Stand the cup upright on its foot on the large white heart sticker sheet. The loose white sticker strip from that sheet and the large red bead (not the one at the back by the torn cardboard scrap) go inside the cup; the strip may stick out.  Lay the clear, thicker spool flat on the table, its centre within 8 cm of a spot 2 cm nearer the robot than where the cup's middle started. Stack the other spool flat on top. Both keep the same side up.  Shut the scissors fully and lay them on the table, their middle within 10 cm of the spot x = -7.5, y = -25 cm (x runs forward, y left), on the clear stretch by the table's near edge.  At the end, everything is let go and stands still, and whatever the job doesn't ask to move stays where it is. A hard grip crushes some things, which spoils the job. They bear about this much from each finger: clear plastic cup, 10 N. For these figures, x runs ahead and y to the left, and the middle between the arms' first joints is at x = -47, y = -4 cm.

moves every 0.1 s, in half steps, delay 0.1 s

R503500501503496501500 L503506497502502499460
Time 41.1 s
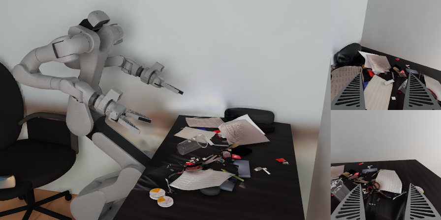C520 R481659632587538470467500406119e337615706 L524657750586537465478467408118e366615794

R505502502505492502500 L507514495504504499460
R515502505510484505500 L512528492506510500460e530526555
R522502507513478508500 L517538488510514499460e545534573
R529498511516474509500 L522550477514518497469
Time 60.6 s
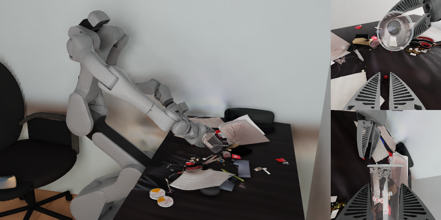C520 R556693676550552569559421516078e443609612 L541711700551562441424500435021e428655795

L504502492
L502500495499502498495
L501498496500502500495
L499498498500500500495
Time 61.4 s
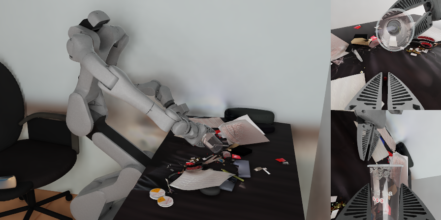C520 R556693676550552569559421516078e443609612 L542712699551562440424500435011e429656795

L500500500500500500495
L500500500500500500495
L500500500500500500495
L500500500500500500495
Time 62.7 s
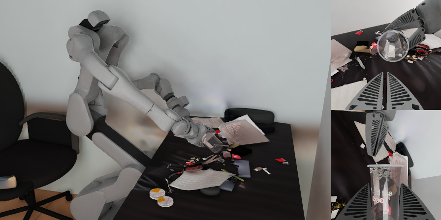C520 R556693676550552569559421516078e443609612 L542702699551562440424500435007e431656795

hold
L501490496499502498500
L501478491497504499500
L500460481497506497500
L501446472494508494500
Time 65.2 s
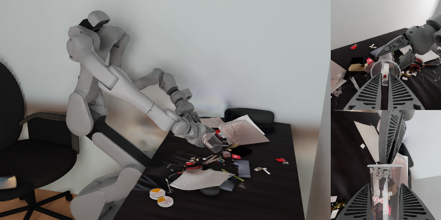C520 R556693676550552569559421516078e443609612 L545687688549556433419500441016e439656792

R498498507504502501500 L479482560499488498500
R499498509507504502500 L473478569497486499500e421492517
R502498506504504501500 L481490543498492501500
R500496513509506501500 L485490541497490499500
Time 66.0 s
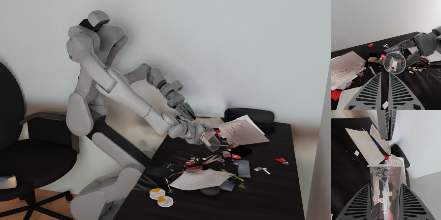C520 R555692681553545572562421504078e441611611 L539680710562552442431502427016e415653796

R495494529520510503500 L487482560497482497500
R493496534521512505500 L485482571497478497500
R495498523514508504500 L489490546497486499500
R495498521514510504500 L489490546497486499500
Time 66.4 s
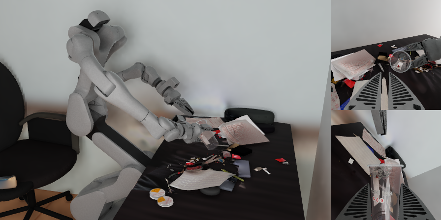C520 R554691687556538573563423491078e438614612 L537677721570550449440502420016e403648796

R497494527520512503500 L488482562497482497500
R492496532523512505500 L486480573496478495500
R493500524514508504500 L489488546497486497500
R492498526514508504500 L487490547497486499500e457466511
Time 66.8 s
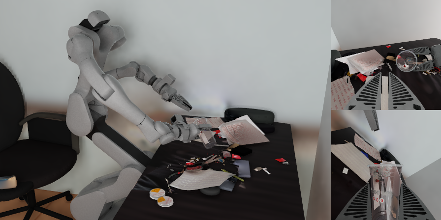C520 R553690692561530573564426477078e436618612 L535674732577547456450501414016e391642794

R497494527521512505500 L489482563497482497500e450458514
R493498534524512507500e479534512 L484482576499478496500
R493500524514508504500 L489490546499486498500
R487506530519510506500 L488490544497488499500e470464517
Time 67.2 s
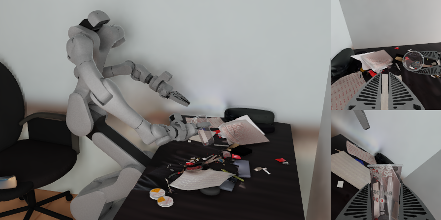C520 R552688697565522573563431464078e433622614 L533671743582545465461501408016e382635794

R491498539528516507500 L489482559497482497500e463454522
R489500536521510505500 L491488546501488497500
R487500536521512505500 L492492531499494498500
R494492542528518507500 L494488532499492496500
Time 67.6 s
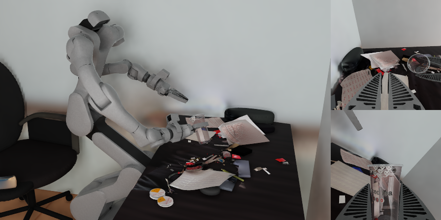C520 R551688703570514570562440449078e430627617 L532669752586543472469500405016e376628797

R485498558535518509500 L495488527499492498500e490474531
R484498557535518509500 L495492521e498478541
R481496560535516509500 L493494517502498499500
R483494559535516509500 L493494517
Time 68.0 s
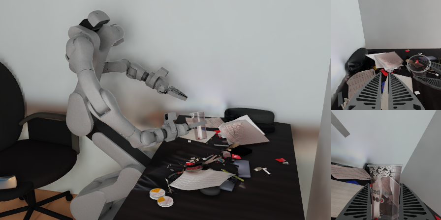C520 R549686713579503562556456430078e427635623 L531668757587542476473500404016e374624800

R483492561537518508500e473556561 L496490518499496498500e493480524
R483496559537518508500e469558568 L498490518499496498500e497480529
R476504559535516509500 L495490517501496497500
R480502558535516509500 L496490518
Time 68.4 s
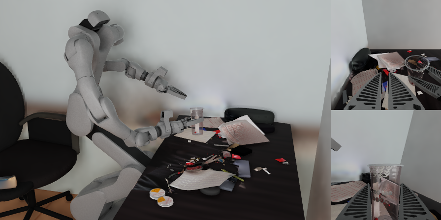C520 R547684723586492550548478415078e423645634 L530666760588541478476500403016e373621803

R487500536521510505500 L498494511
R490510531517508505500 L498492511499498498500e499486522
R495514523518510504500 L498490511499496498500e500482525
R493512524516506503500 L497496510
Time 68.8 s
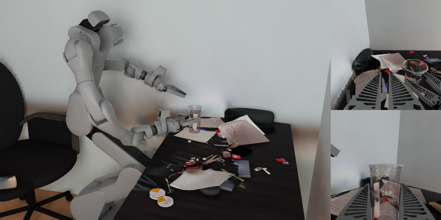C520 R545685730590488542541493409078e420651645 L530665763589540480478500402016e372619805

R496516514510504503500 L498496507
R500518506505504502500 L500494506499498498500
R498518507 L499492504
R500514506 L498496505e502490518
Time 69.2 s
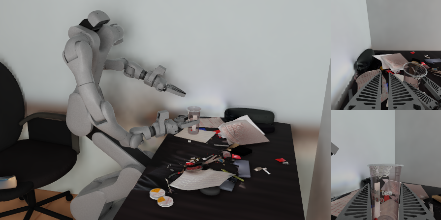C520 R544688733591487539539498408078e419654653 L529665764590540481479500402016e372617807

R499510504504500501500 L498498507e504490522
R501508502 L499498503
R500510500 L499498504
R500510500 L499498504
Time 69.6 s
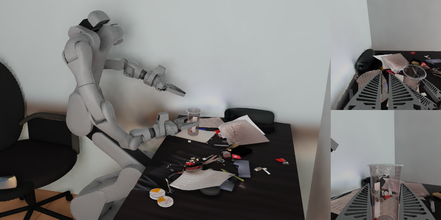C520 R544691733591487538539500408078e418655657 L529664765590540481480500402016e372616809

R500508500
hold
hold
hold
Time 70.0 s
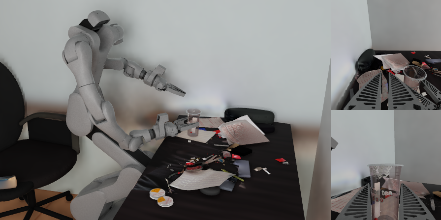C520 R544692733591487538539500408078e418655659 L529664766590540481480500402016e372616809

hold
R500500500500500500519
R500500500500500500519
R500500500500500500511
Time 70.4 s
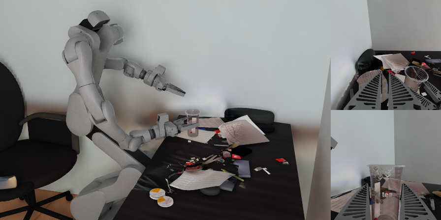C520 R544692733591487538539500408090e418655659 L529664766590540481480500402016e372615809

hold
hold
hold
R490498497
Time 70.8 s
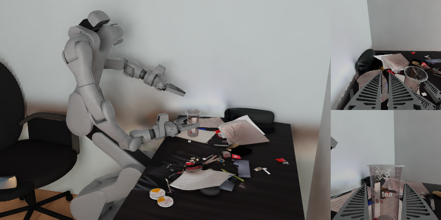C520 R544692733591487538539500408095e418655659 L529664766590540481480500402016e372615809

R480496492
R459496485
R443496478
R444498461494498506500
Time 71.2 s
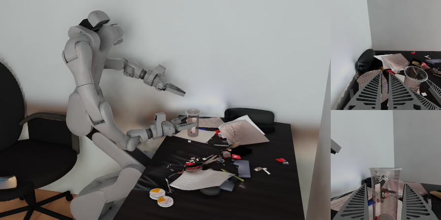C520 R539690731591486538538501408095e415654653 L529664766590540481480500402016e372615809

R449500446491496512500
R471496453492498507500
R491500444491496512495e476468426
R498504435489492517495e477450411
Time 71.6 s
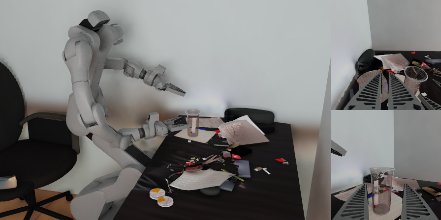C520 R530689723591493541541500409094e410649636 L529664766590540481480500402016e372615809

R501504430489494517495
R505504430487494517495
R510504426486492520495
R514502421484492521495
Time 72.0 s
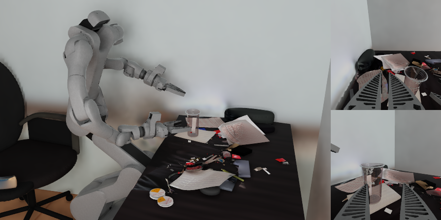C520 R530691711589508545546500411086e407639621 L529664766590540481480500402016e372615809

R514502421484492521495
R514502419484492521495e481434447
R514500419486492520495e480440456
R510506420485492522495
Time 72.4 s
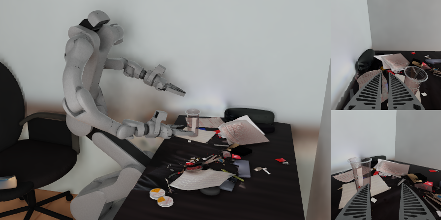C520 R532692697583526550551500414080e405626609 L529664766590540481480500402016e372615809

R514504419485492522495
R516496424485494518495
R515498423482496521495
R513504423480496528495
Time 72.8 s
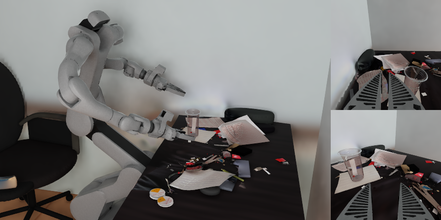C520 R533694683575543551556501417072e404615603 L529664766590540481480500402016e372615809

R513498447485496518495
R513496453485500518495
R508506446480502528495
R511502441477500531495
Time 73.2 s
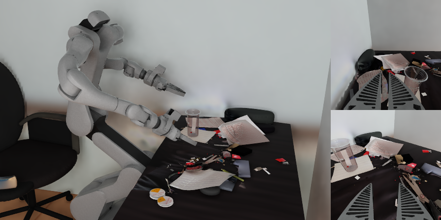C520 R535695671565561546557502418065e408608600 L529664766590540481480500402016e372615809

R512502445477500531495
R513504442475502532495
R512502445475502532495e586488514
R514502444475502530495e591490523
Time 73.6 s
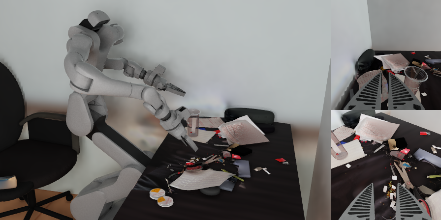C520 R536697660549580534555502416057e422603600 L529664766590540481480500402016e372615809

R501514449478502533495
R507506449478500533495
R510502445478500533495
R512502449477502530495
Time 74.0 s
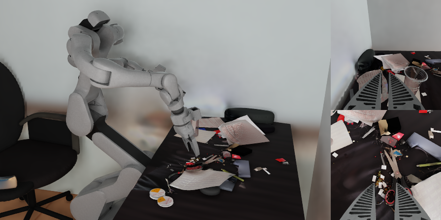C520 R536700649528594521553503415050e441600607 L529664766590540481480500402016e372615809

R514500455478502523495
R509500465483500519495
R507498476491500510495
R507496478493500509495e532470525
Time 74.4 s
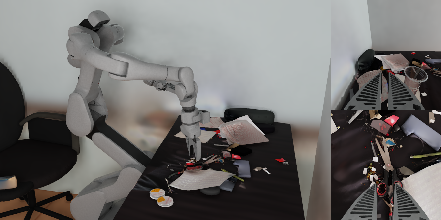C520 R538701642513599510552502415043e456596616 L529664766590540481480500402016e372615809

R503500473491500512495e535468528
R521486482491500505495
R516492484491500505495
R504498482492500507495
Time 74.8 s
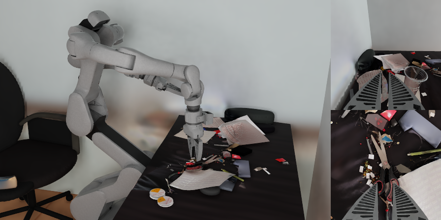C520 R538701639506600505552502414036e462592621 L529664766590540481480500402016e372615809

R503496484493500505495
R504496482493500505495e516480516
R501498478494500506495e519478523
R516490490496500501495
